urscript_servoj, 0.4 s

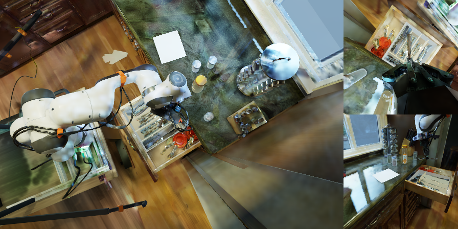R joints 3 6 -7 -114 -10 109 -44, 520 -74 92, -23 -17 -96, -70 72 4, 7. Camera 498 -214 1247, 4 10 -99, 93 -37 0
servoj([0.0520, 0.1102, -0.1177, -1.9826, -0.1774, 1.8944, -0.7737])
rq_move(235)

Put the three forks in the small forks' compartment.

servoj([0.0738, 0.0176, -0.1172, -2.2153, -0.1501, 2.0335, -0.4876])
rq_move(255)
